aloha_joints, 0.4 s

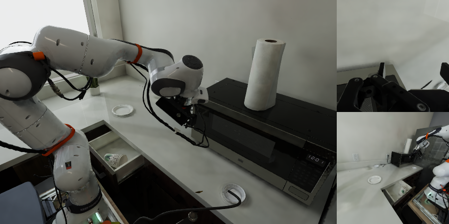R joints -19 -23 0 -138 26 118 -36, 449 -67 239, 19 32 -93, -12 95 30, 88. Camera -76 -587 751, 56 64 -53, 75 -66 0
[-0.332, -0.395, -0.002, -2.401, 0.447, 2.060, -0.634, 0.99]

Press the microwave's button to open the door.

[-0.527, -0.086, -0.051, -2.184, 0.825, 2.225, -1.142, 1.00]
